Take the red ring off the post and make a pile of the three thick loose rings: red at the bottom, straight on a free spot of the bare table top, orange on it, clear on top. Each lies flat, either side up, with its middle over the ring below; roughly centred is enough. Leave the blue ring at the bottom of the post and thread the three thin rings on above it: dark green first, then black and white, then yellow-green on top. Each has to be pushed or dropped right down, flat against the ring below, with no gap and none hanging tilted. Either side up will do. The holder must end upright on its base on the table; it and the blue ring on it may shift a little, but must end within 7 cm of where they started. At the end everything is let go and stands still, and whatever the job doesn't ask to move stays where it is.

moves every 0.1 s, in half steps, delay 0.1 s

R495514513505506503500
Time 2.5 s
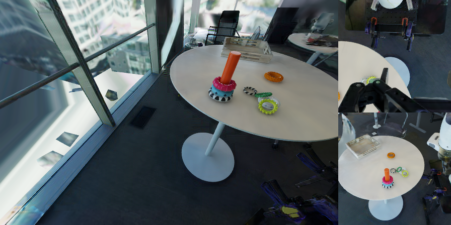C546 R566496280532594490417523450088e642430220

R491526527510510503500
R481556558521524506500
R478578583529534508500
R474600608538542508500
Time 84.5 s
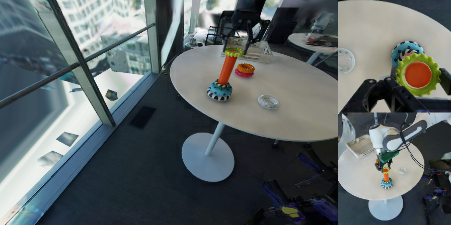C546 R558549371492598480407500537066e624450286

R495522504
R495524504
R495522504
R495524506
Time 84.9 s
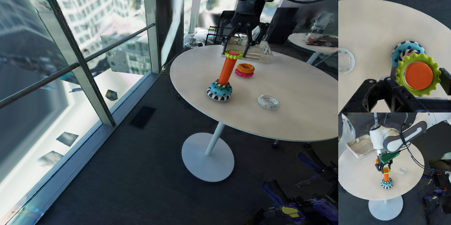C546 R558551370492598480407500537066e624450286

R495526506
R494526508
R492528507
R492528507
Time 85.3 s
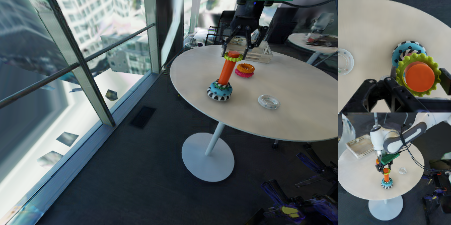C546 R558553370492598480407500537066e623450286

R492526507
R495528506
R495528506
R495526506
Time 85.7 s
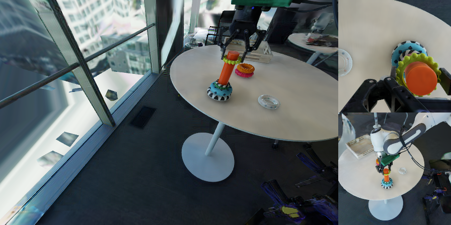C546 R558555370492598480407500537066e623451287

R494526508
R492528507
R492526507
R492528507
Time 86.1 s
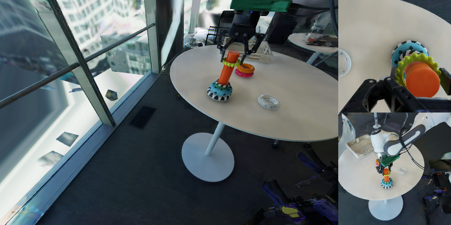C546 R558558370492598480407500537066e623451287

R494528508
R495524506
R495520506499500502517
R495514506499500502517
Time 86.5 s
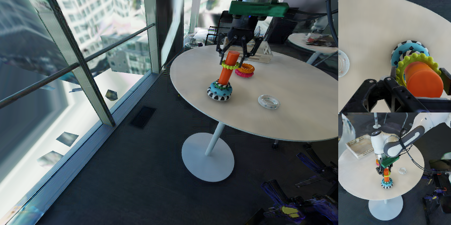C546 R558560370492598480407500537068e623452288

R493512505499500502517
R493510505499500502510
R492510507
R493508505
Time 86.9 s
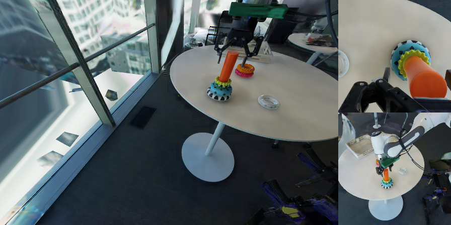C546 R558561370492598480407500536082e623452288

R493506505
R495502506
R495498506
R495496504
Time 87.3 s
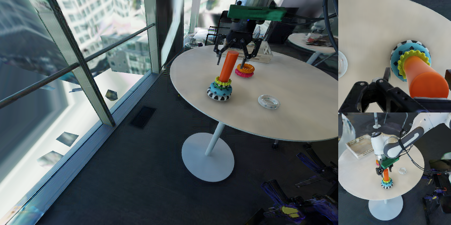C546 R558562371491598480407499537082e623453289

R496496503
hold
hold
R500500496
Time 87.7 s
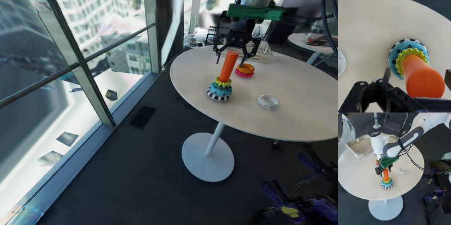C546 R557562372491598480407499536082e622453289

R500500496
R502500496
R502500496
R502498496
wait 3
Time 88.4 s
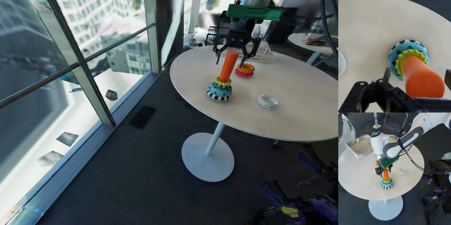C546 R557562371491598480407499536082e622453289

hold
R500480500
R500462500
R503426499
R504396497
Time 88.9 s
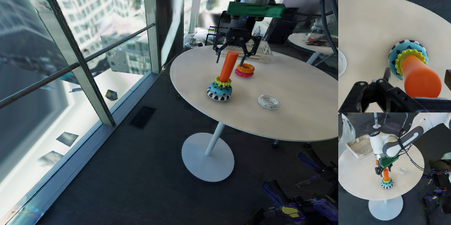C546 R557558372492597479407500536082e623453288

R505374496
R503364495
R542388479506498501472
R584418464510496498472
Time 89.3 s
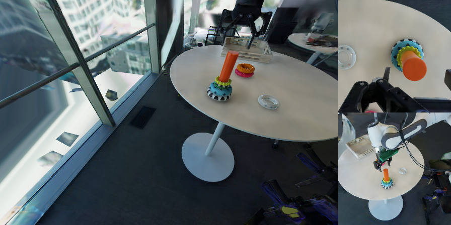C546 R558540373493598481406500535079e624448283

R625474449514492498475
R653520435515490497485
R652572432520490497500
R643606432520490497500
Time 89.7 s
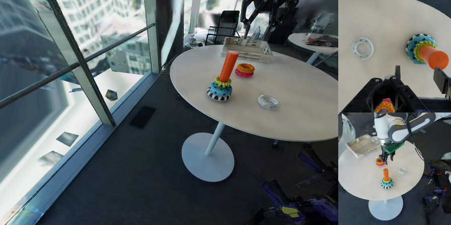C546 R578540368497599488404500529054e630440273

R626628434520490497500
R614634440520490497500
R597624451520490497500
R584612460518490496500
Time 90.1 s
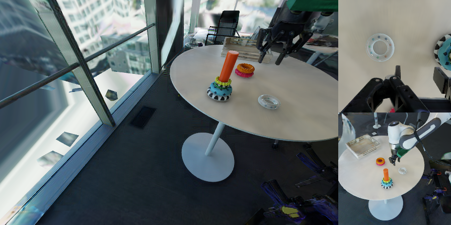C546 R592559362498600493403500525053e632437268

R560592470515494497500
R542578479512496499500
R525560490509498500500
R517548498506498501500
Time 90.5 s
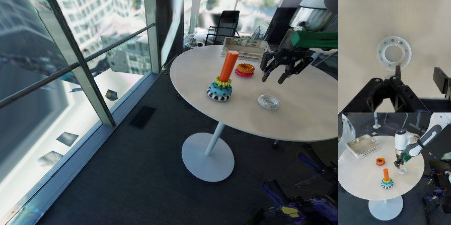C546 R599573358500600497403500523053e633437269

R513530502
R510516503
R510506503
R510502503
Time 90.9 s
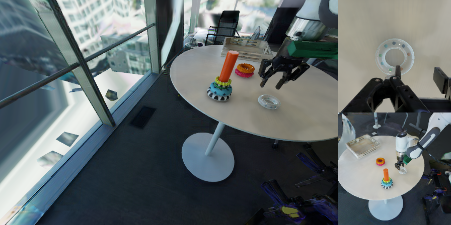C546 R599575358499600498403500523053e633438271

R509502500
R508500497
R504498497
R502496496
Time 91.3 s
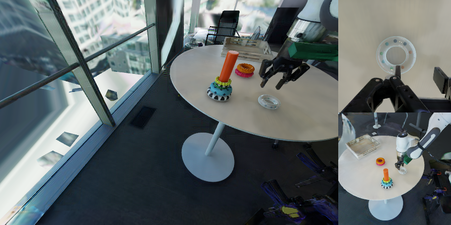C546 R600576359499600499403499522053e633438271

R501494498
R501494498
R499496497
hold
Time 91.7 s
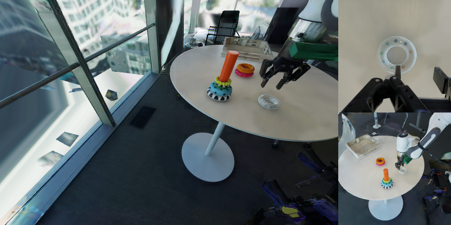C546 R600576358499600500403499522053e633438271

hold
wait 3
R500518500
R500534500
R500558500
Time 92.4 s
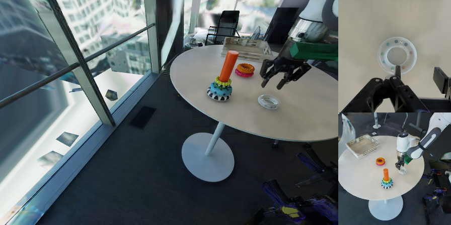C546 R600577358500600500402500522053e633439272

R498580504
R495588504
R495588506
R492572507
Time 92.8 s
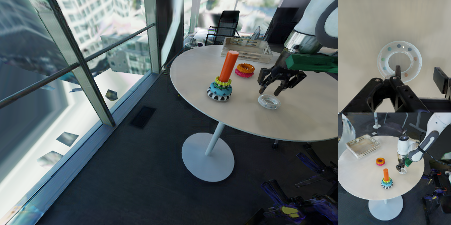C546 R601586357500600500402500520053e633441276

R491558509
R491536513500506500500
R491522513500506500500
R490512515500506500500
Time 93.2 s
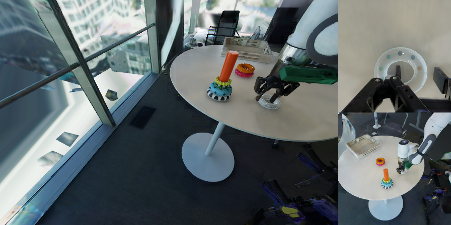C546 R601592356500600499402500520053e632444280

R492510516502506501500
R493510514500506500500
R493510514500506500500
R492510512
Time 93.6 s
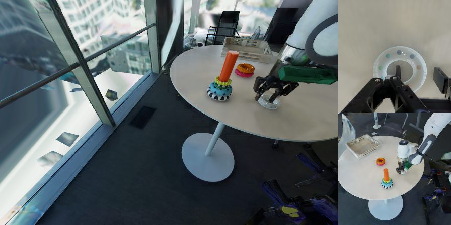C546 R601592357499600500402500521053e632444281

R494510508
R495506504
hold
hold
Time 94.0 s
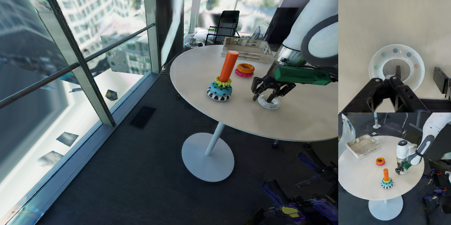C546 R600593358499600500403499523053e632445282

R501496498
R502496496
R502496496
R502496496
R502498496
R502498496
R502498496
R502498496
R502498496
R502498496
R502498496
R502498496
R502498496
R502498496
R502496496500500500460
R502496496500500500460
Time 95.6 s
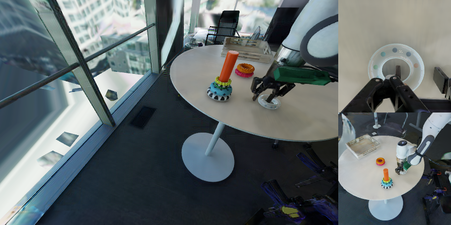C546 R600593358499600500403499523045e632445282

R501498498500500500460
R501498498500500500460
R500500500500500500470
R500500500500500500477
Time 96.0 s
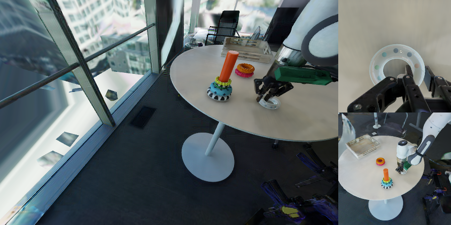C546 R600593358499600500403500523023e632444281

R500500500500500500477
R499500502500500500477
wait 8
R499482502
R499466502
R500428504500496500490
R497398505500494500490
R494398551499488502490
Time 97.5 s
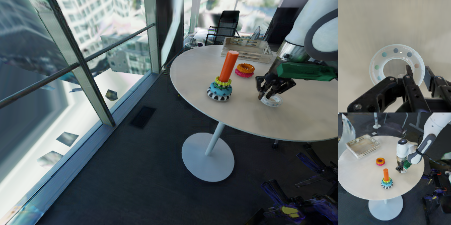C546 R601584359502600500402502521023e632442278

R490410594500484504490
R487440635499480506490
R484470658496480507490
R479492672494480508490
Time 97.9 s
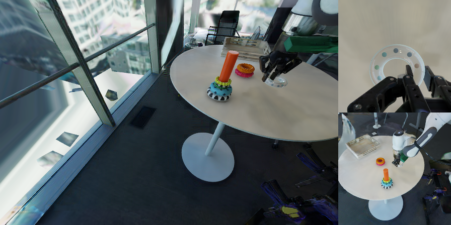C546 R601570376503600502401503513023e633443279

R477508681494480508490
R477514681494480508490
R478516678495480506490
R481520663497480505490
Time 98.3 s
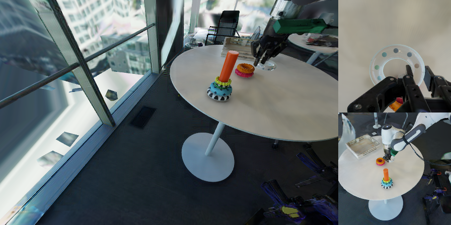C546 R599567396502600501400502506023e632452290

R482522648497480505490
R485540621498484504490
R485556598498486504490
R487574570499490502490
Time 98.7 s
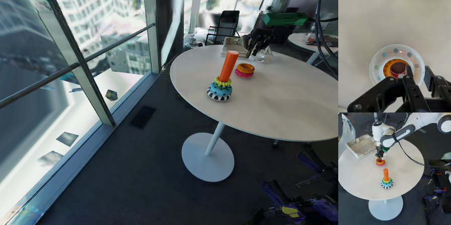C546 R598569413500600500400500500023e631466302

R488582550499492502490
R492576534499492502490
R493564526500494500490
R495542522502494501490
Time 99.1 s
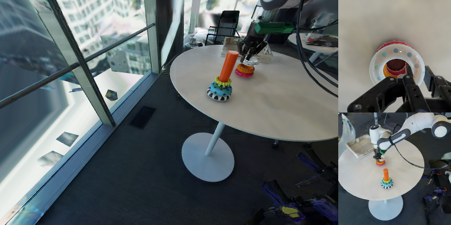C546 R598578416500600498400500499023e630473306

R494528520502494501490
R495520518504494502490
R496516516502494501490
R497518514502494501490
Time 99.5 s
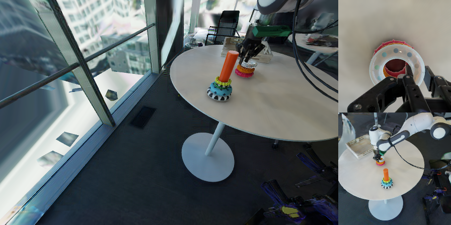C546 R597578416500600499400500499023e630475307

R497520514502494501490
R498520513
R497516510
R498508508
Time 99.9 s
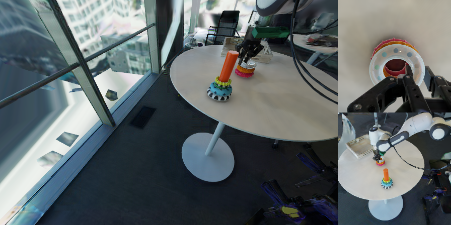C546 R597581417500600499400500497023e629477308

R497502505
hold
hold
hold
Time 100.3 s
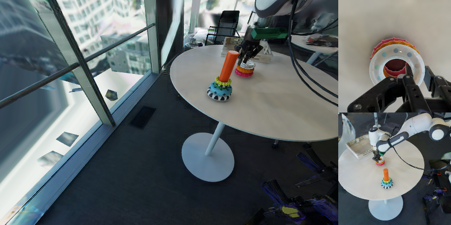C546 R597581418500600499400500496023e629478308

hold
hold
hold
R499500497500500500531
R499500497500500500531
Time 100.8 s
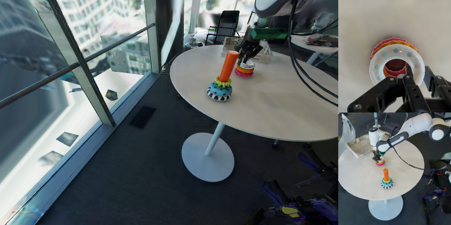C546 R597581419500600500400500496027e629478308

R499500497500500500531
R500498496499500502522
R502498496499500502513
R502496496
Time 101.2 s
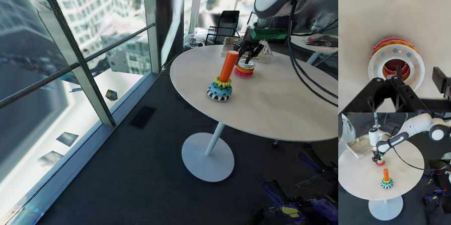C546 R597581419500600500400500496054e629478308

R502496496
R500496496
R500496496
R500496496
R500496496
R500496496
